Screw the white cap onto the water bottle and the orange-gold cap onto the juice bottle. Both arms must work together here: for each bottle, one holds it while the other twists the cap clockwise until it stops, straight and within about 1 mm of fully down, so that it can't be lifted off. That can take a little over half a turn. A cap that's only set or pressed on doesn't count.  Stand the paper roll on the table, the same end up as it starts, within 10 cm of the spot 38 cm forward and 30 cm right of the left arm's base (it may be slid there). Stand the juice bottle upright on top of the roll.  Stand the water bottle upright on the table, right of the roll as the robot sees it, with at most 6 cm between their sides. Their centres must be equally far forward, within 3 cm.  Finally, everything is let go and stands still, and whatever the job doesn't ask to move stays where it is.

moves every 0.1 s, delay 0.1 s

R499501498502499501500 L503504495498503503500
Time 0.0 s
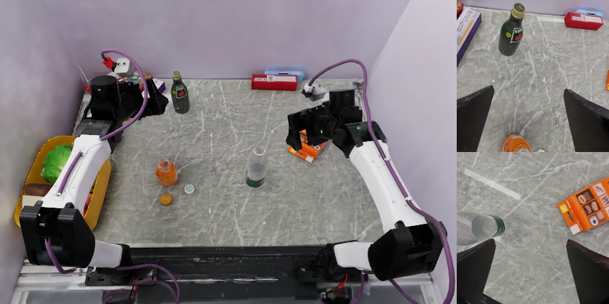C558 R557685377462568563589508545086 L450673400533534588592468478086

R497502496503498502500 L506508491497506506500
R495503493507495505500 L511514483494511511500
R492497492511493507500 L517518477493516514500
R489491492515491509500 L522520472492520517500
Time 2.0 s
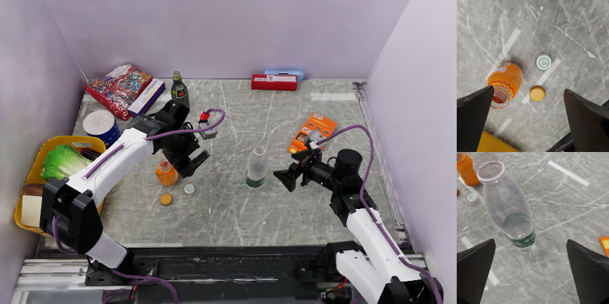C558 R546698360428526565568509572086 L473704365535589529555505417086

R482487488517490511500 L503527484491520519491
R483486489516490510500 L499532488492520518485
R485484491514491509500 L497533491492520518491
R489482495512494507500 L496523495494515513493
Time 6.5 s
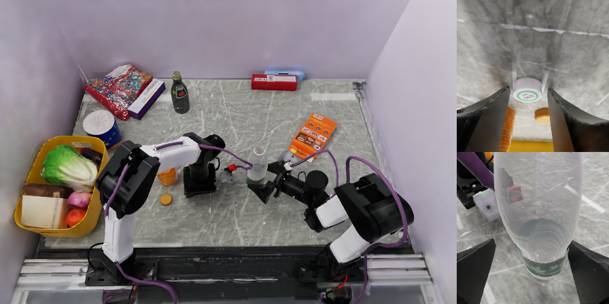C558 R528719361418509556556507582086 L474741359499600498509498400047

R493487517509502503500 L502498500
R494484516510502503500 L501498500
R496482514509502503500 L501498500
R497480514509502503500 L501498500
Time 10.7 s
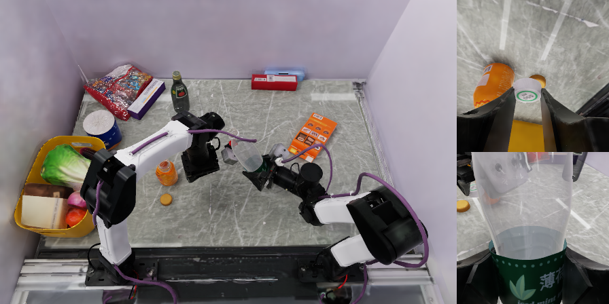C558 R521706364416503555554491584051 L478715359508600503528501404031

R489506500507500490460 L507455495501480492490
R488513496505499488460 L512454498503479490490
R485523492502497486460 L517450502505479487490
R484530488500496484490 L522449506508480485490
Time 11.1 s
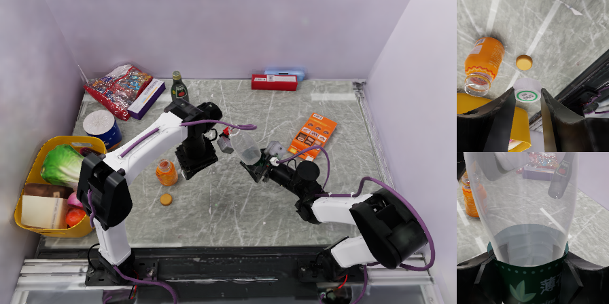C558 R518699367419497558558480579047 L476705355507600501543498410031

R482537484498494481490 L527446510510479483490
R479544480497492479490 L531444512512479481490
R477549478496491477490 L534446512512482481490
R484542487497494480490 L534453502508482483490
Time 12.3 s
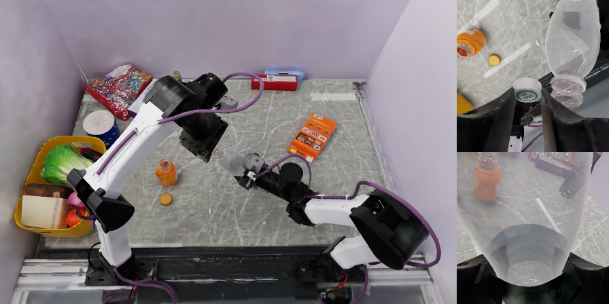C558 R509704362415508552546462580047 L490673351524594524581494442031

R500510502498501497490 L528504506501492494490
R501509500498501497490 L528504506502493494490
R501507499 L530503506502494493490
R501505499 L531503507502494493490
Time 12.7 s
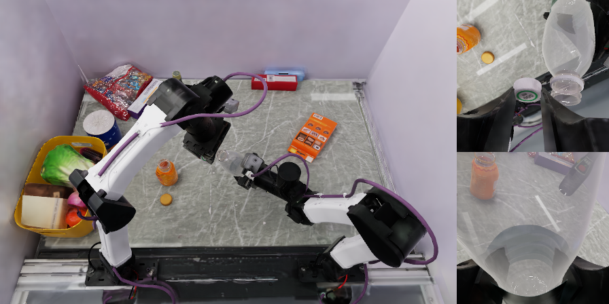C558 R509705363416510553546461580047 L492673350523594526585493448031

R501504499 L531502508502495493490
R501502499 L530502509499486490490
L528503509496477486490
L526503509491458480490
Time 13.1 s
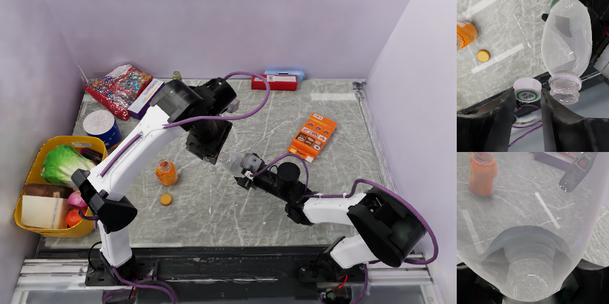C558 R509706363417512554547461580047 L493673349522594527589492456031

R499500498 L525503510487443476490
R498498497 L524501511484431471490
R498495498502497502490 L525497513485424468490
R497494498502497502490 L524493515485421467490
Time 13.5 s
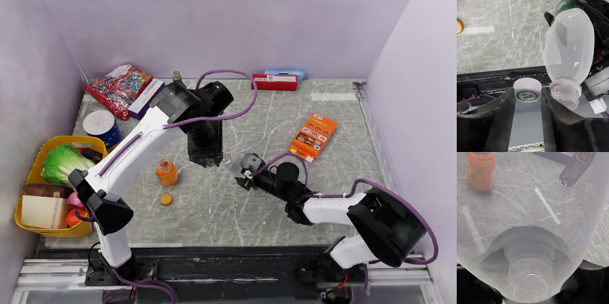C558 R510708363418514556547462579047 L494675347518595524598482495031

R497494498502497502490 L523491518486419467490
R497494498502497502490 L522492521488429471490
R498494498502498502490 L521493524491438474490
R498495498502498502490 L519494527496457481490
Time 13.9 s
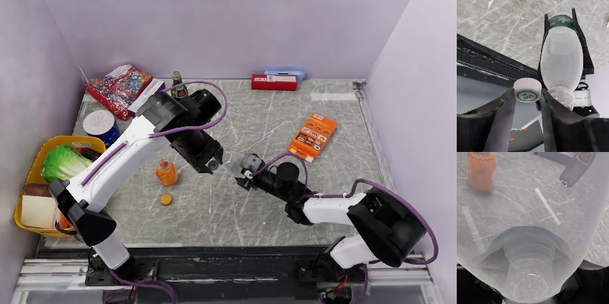C558 R510708363418514555547462580047 L496675344521595522567470568031

R498496498502498502490 L519495528501472486490
R498496497502498501490 L518495529505483490490
R497497497502497501490 L516496529508489492490
R497498496502497500490 L515497529509492493490
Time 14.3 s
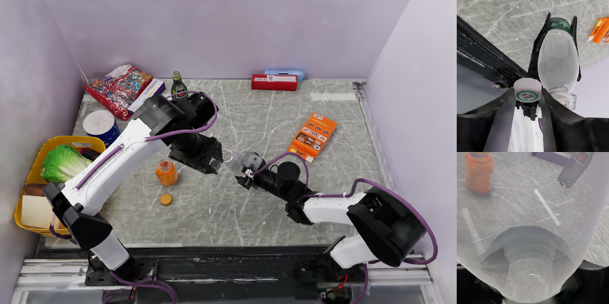C558 R510707364418513556548463579047 L497674343523595520546472584031

R497498496502497500490 L515497529509493493490
R497498496502497500490 L515497529509493494490
R497498496502497500490 L515497528510494494490
R497498496502497500490 L507498515506497497490
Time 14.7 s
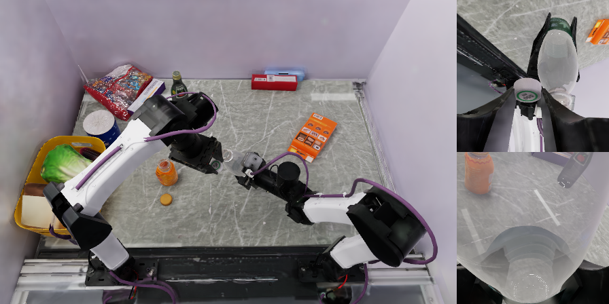C558 R510707364418513556548463579047 L497674343523595520543472586031

R497498496502497500490 L500498501502500499490
R497498496502497500490 L498499497500501500490
R501509499 L499499499
R508522505 L501500502
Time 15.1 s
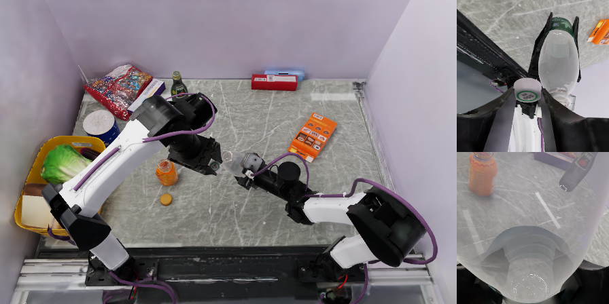C558 R510706363417512554546462580047 L496674342523596519543473586031

R513534509 L502500505503500499490
R519540511498503499490 L504498508504500498490
R518531510497505499490 L506497509505500496490
R515516510497506500490 L508499510505500496490
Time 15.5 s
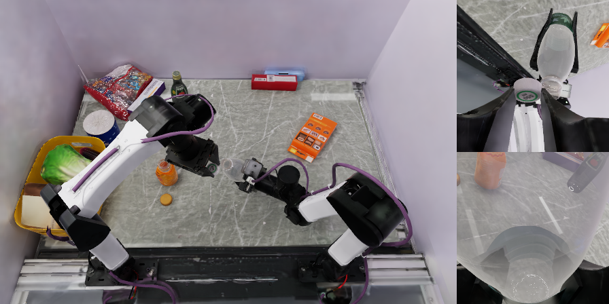C558 R509715362413512548540460582047 L495674341521596518543474587031

R513499513499508503490 L508503509504500497490
R514497515498510503490 L511508511503500496490
R515501515496511502490 L514511514503500496490
R516505515495512501490 L513509512503500496490
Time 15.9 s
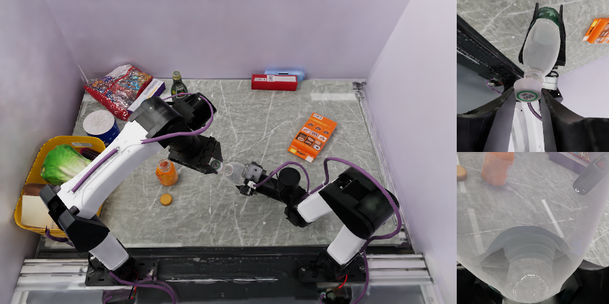C558 R509716362411510545537458583047 L497674343524595521541470586031

R515506514495511500490 L513503511503500496490
R512506510495509500490 L512501511502500496490
R508505507496507500490 L512500510502500496490
R505504504497505500490 L512500511502500496490
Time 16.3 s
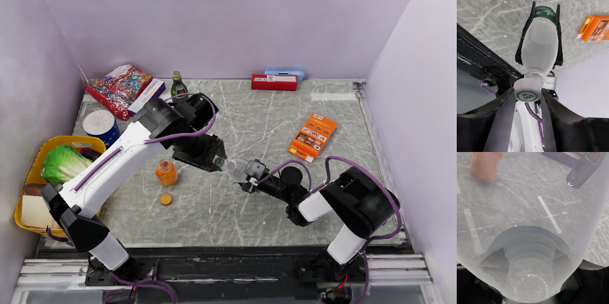C558 R512716364414510550542459581047 L499674346527593524539467586031

R503503502498503500490 L511501509501500497490
R501502500 L511501510501500498490
L512500510501501498490
R499501498 L513500511502501497490
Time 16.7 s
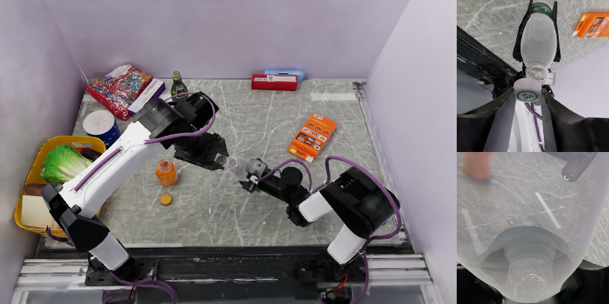C558 R513717365416511554546461580047 L501674347530592525538465586031

R498501498 L511501511
R498500498 L509502509
R498499499 L508503507
R498499498 L507504506
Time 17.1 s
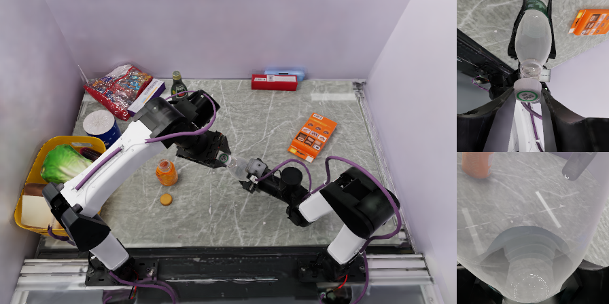C558 R513717365417512554546462580047 L502673348531591526537463585031

R498500499 L507504506
R498499499 L506504506
L504504504
L502502502
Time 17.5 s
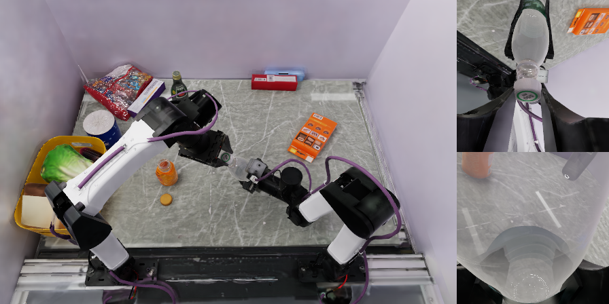C558 R513717365417512554546462580047 L503673349532591526537463585031

hold
hold
hold
hold
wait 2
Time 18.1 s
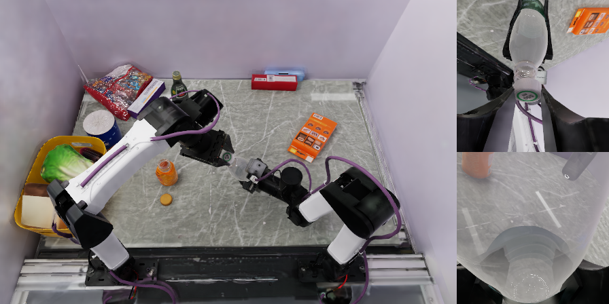C558 R513717365417512554546462580047 L504674349532591526537463585031

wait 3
L500500497
L502503495
L502505496
L502508498
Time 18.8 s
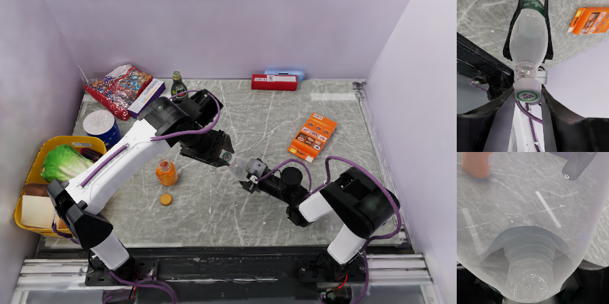C558 R513717365417512554546462580047 L504674349532591526538462585031

L503511500
L504512501
L505513502
L505514503
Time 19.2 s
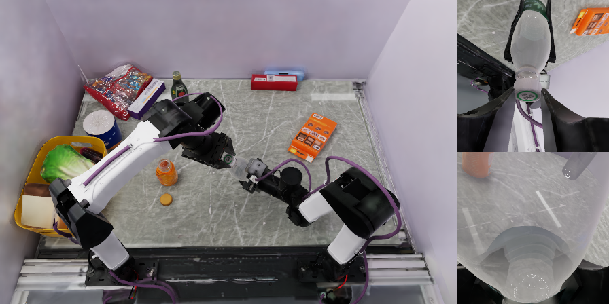C558 R513717365417512554546462580047 L505677349532591525538463585031

L505512504
L504508503
R500497500 L503506502
R500496501 L503506502
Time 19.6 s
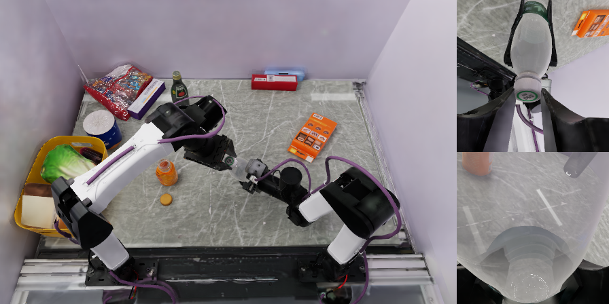C558 R514718365417513554546462580047 L506680350532591525539463585031

R499496501 L504507502
R499496500 L504507502501501501490
R499496500 L504508502502504502490
R499496500 L504508503504510503490
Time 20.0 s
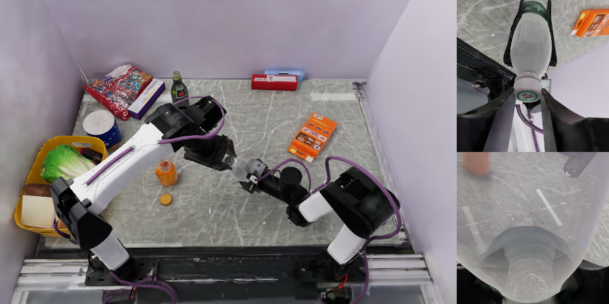C558 R514718365417513554546462580047 L506680350532591525539463584031

R500496501 L504509503506515505490
R499496500 L504509503510526508490
R499497500 L504510503513534511490
R499498500 L504511504517545515490
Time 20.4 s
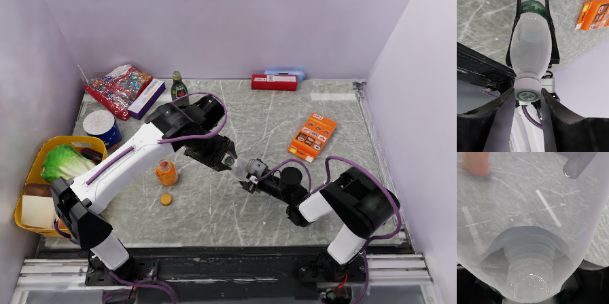C558 R514718365417513554546462580047 L506680350534590527552459575031

L504512504519552517490
L503512503520556519490
L502513502521559519490
R499499499 L502514501522560520490
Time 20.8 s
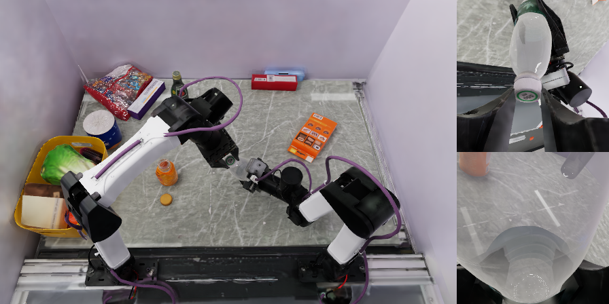C558 R514718366417512555547461579047 L507679350535590527583457535031

R498499498 L501514501522561521490
R498499498 L501515501522561521490
R499500499 L500516501522561522490
L500516502523561522490
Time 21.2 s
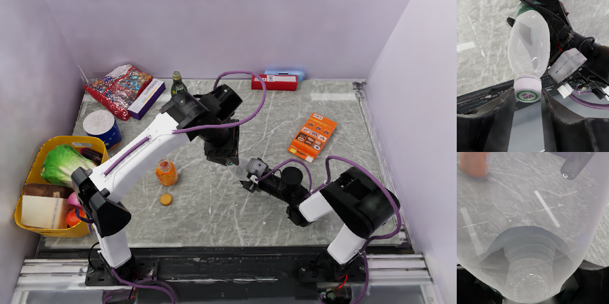C558 R514717366417512554547461579047 L507679350537589526592469476031

L500516502523561523490
R498499498 L500500500500500500490
R498500497 L500500500500500500490
R498500497 L500500501496492498471
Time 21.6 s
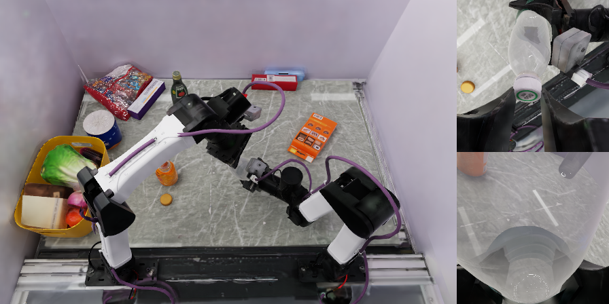C558 R514717366417512555547461579047 L507679350537589527579484441030

R499500498 L501501500499498499471
L501501501499498499471
L501501501502504501490
L501501501504511503490
L501500501507516505490
L500500502509520506490
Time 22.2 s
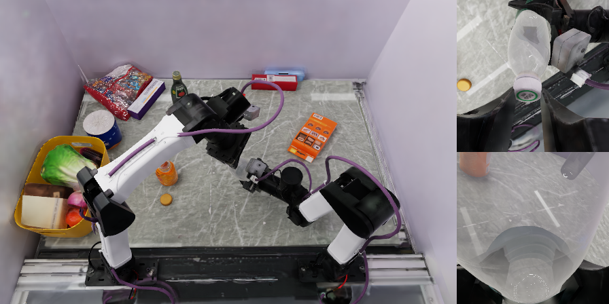C558 R514717366417512554546461579047 L507679350537589526580484442030

L500500500500500500490
R499502498 L500500500500500500490
R499503498
R500503498
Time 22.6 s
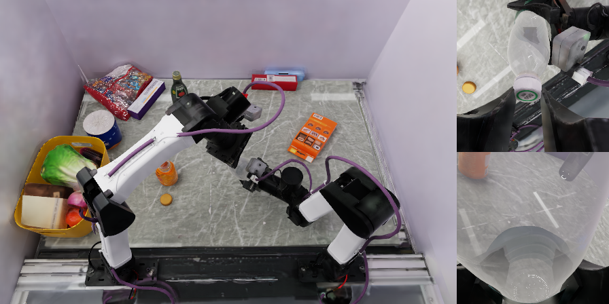C558 R514717366417511555547461579047 L507678350538589526577485438030

R500502499
R500502499 L500501500500499500514
R500502499 L500501500500500500514
R500502499 L500501500500500500513
R503503503
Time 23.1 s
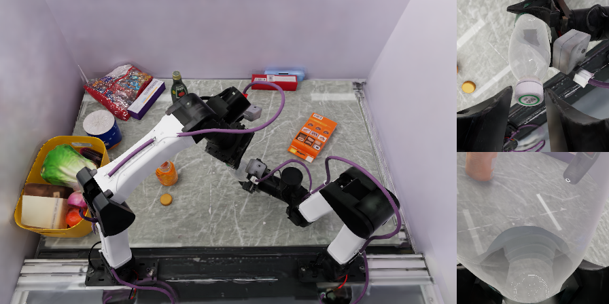C558 R513716365415510552545461580047 L507678350538589526577485438042

R507504507499504498490
R507504507499505498490
R506504506499504498490
R505504505499504498490 L495490498
R504503505499503499490 L489479495
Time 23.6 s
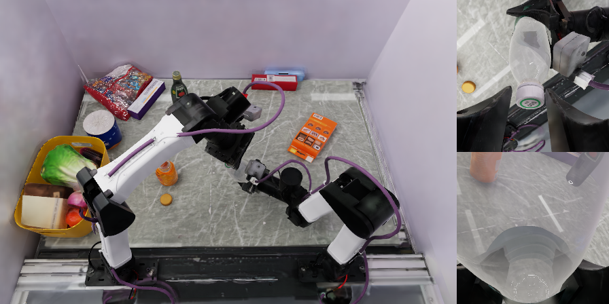C558 R512717364414511551544461581047 L507678350538589526577485438043

R504502504 L477480502500496499500
R502501503 L466485510501493499500
R502500502 L457496517500490500500
R502500502 L452501521500489500500
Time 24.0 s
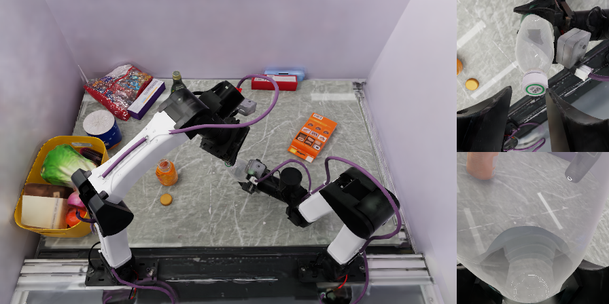C558 R513717365416512552545462581047 L502675352538588528579485441043

L457502522502490498500
L461503523503491497500
L474501517503494496500
R498500505499499501490 L476500519503494496509
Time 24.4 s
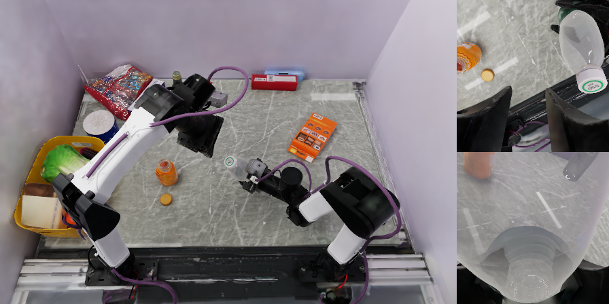C558 R513717365416512553545462580047 L488678359532589532587486452043

R498501512498499503490 L475500521504494496509
R497502518496499504490 L468503525504492496507
R495503514496498504490 L474500519503494496500
R493502517495496506490 L474499519504494496509
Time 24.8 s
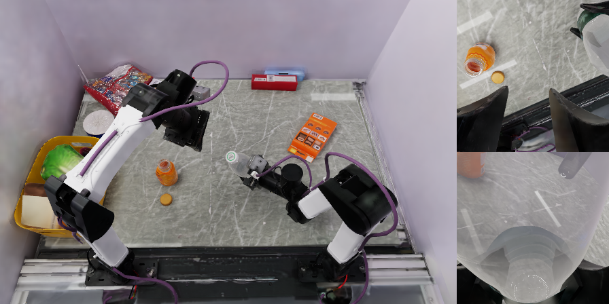C558 R514718369417512555548463580047 L479681365530588536590485460052

R492501522495495509490 L474499520504494496509
R491501531494495511490 L468503523504493496507
R492500523495496509490 L473501519504494497500
R491499520495495510490 L475501520504494497510
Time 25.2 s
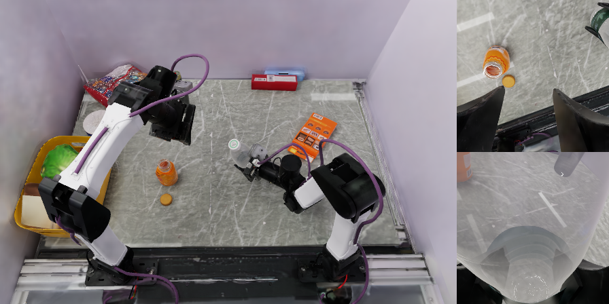C558 R514720378417510555550471581047 L469683372528587539593484468060

R490497520495494511490 L475500520504494497510
R490500528494494512490 L469502524504492496507
R493502522494495509490 L473502519503493497500
R493502520494495509490 L474504520503494497509
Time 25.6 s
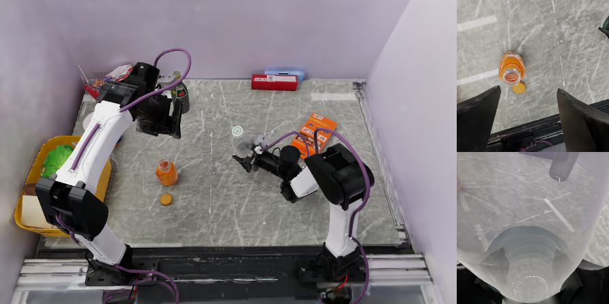C558 R513720387416505554552479583047 L460685378526586544596483476070

R491501520493494509490 L475505522503494497509
R491503528493495511490 L469508526502493497507
R493505521493496508490 L474509522501494498500
R495508518493496508490 L474512523501494498508
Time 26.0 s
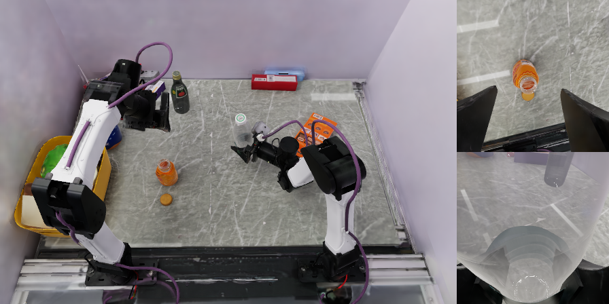C558 R512720396415500552552487584047 L451685383524584548597482484079

R494509516493495508490 L475513525501494497507
R492509521494495509490 L469513528501492497506
R495510516494496507490 L473512524500493498500
R496511506495496505490 L474512524501493498500
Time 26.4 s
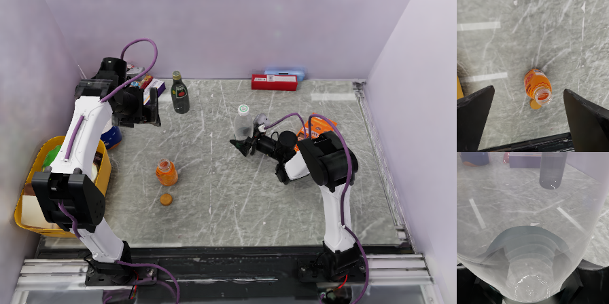C558 R511722403414497552552496586047 L442689389520584550598481492085

R496511499497496504490 L474508526502494497500
R495513498498496503490 L467506531504492497500
R496512498499497502490 L472504527503493498500
R497511498499498502490 L472503529504493498500
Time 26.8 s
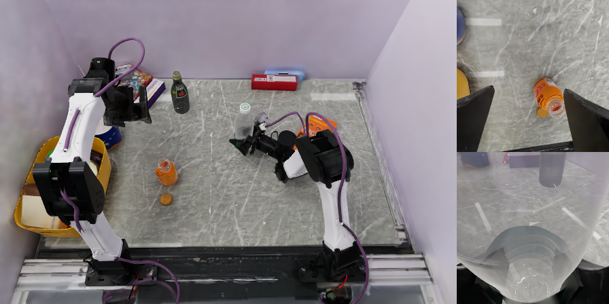C558 R511725404414496551551501586047 L433693395517584551598480501086

R497507499 L473500529505493498500
R497508499 L466500534506491498500
R497508499 L471500528505492498500
R497507498 L470502528504492497500
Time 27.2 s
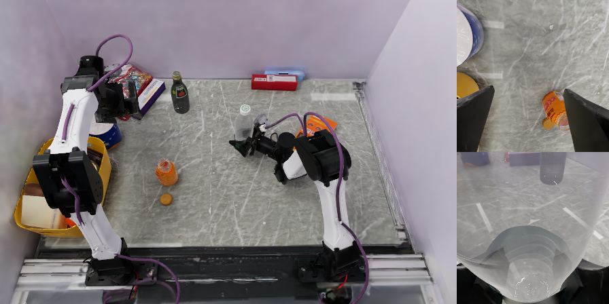C558 R511726404414496551551501586047 L424696401513584553597479508086

R497505498 L471502529504492497500
R497504499 L466502534505490497500
R497505498 L471502527504491497500
R497505498 L471504526503491497500
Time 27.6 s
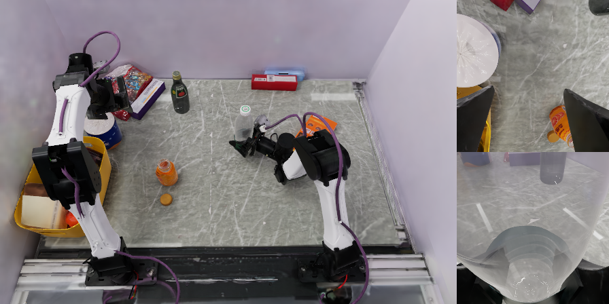C558 R511726404414495551551501586047 L415699408510583555596478515086

R498505498 L470505526503491497500
R498503498 L464505531504490497500
L470506524503492497500
L470508523503492497500
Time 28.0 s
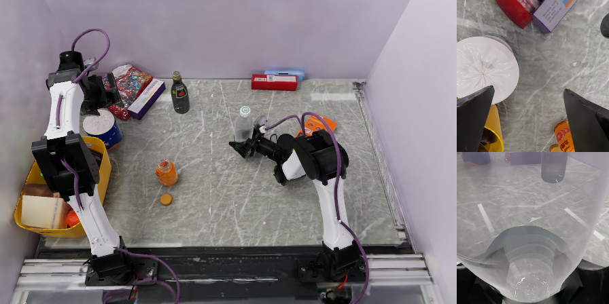C558 R511728404413495550550502587047 L406702415506582557595477522086

L474507522503494497500
L474505524504494498500
L474506522504494498500
L479505516503495497500
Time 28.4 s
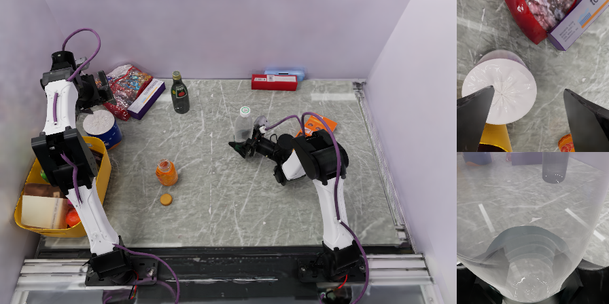C558 R511728403413495549549502587047 L399705420503582558593477527086

L483502515503496497500
L486500514503496498500
L488499513503497498500
L490501510502497497500
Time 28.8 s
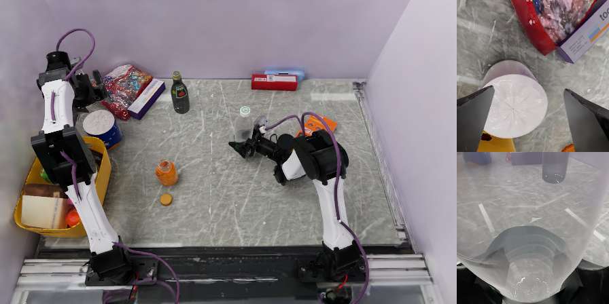C558 R511728403413495549549502587047 L394707423502581559592476530086

L489502509502497497500
L489503508501497497500
L489503508501497497500
L491501507501497497500
